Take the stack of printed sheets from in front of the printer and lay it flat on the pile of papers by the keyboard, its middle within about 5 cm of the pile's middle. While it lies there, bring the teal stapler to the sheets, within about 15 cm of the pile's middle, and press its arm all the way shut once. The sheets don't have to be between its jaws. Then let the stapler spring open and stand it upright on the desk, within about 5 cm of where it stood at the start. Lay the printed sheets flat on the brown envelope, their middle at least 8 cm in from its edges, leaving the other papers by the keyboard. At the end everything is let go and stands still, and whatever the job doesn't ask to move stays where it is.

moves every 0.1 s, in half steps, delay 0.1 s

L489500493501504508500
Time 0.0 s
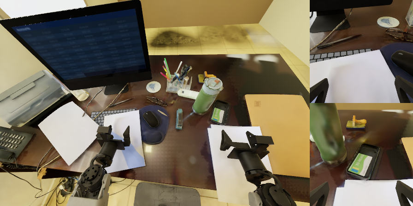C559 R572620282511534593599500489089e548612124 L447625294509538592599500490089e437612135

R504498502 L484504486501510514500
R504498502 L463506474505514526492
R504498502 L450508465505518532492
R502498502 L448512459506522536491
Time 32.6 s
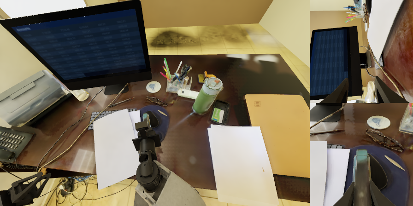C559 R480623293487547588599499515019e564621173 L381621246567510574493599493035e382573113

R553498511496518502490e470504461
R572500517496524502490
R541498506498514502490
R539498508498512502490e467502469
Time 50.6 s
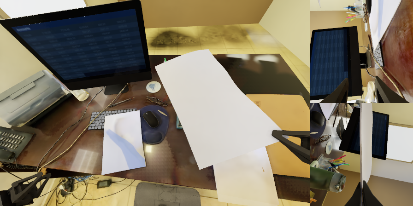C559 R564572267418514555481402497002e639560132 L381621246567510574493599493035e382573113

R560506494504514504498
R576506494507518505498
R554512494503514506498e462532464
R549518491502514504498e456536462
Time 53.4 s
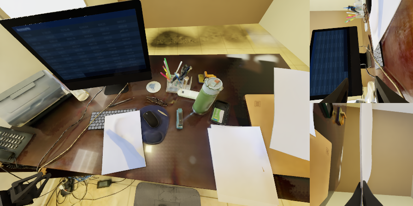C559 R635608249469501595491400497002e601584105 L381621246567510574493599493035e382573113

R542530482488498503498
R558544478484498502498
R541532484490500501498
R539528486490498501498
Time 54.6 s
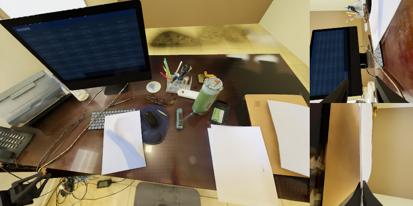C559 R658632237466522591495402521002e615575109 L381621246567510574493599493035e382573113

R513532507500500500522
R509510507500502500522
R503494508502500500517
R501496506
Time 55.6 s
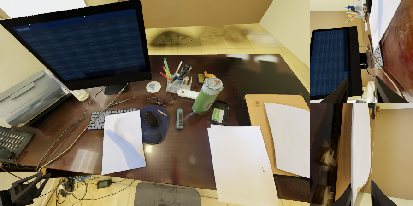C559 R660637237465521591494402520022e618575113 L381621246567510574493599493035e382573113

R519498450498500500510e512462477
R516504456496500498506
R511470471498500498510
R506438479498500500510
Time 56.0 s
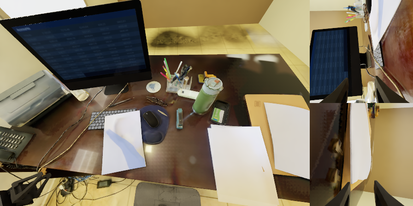C559 R663636230466522591494402521033e620570109 L381621246567510574493599493035e382573113

R503450486500500502506
R495492488
R489518491
R495510494
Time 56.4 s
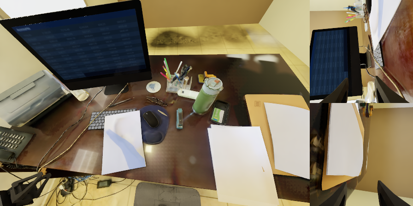C559 R664627229466520592494402520040e620566106 L381621246567510574493599493035e382573113

R500504496
R500504496
R500504496
hold
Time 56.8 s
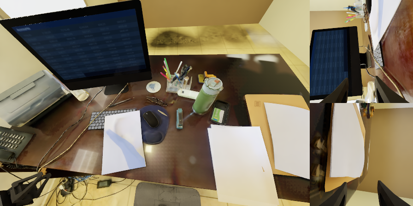C559 R664628228465521591495402520040e619566106 L381621246567510574493599493035e382573113

hold
hold
hold
hold
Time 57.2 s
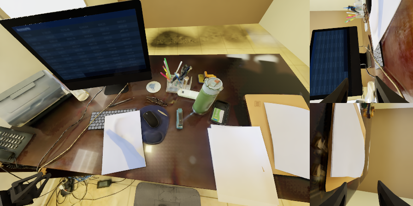C559 R664628228465521591494402520040e619566106 L381621246567510574493599493035e382573113

hold
hold
hold
hold
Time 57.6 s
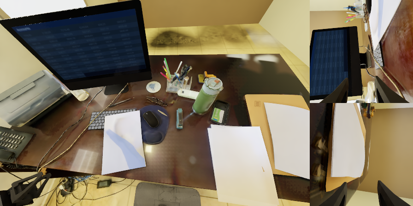C559 R664628228465521591494402520040e619566106 L381621246567510574493599493035e382573113

done
